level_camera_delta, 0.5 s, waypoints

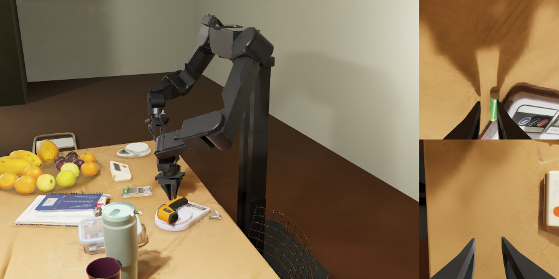R -230 686 1885, 7 91 -42, -93 -9 -35, 29. L -142 794 1529, 9 98 -16, 97 -12 -20, 17. Base. Camera 817, 0 34 94, 100 0 0

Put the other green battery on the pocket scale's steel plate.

R500500500501500500501 L504504501500500500501 B500500500
